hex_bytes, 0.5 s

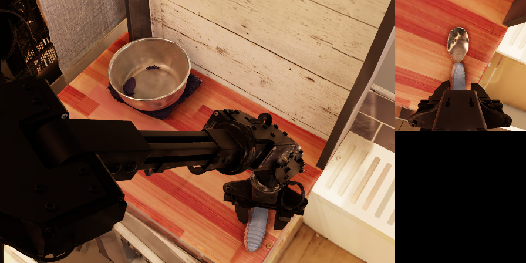R 81 573 245, 4 100 -2, 97 -5 -22, 35. Camera 595, 0 84 54, 100 0 0

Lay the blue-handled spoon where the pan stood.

8058017F88008008006FF
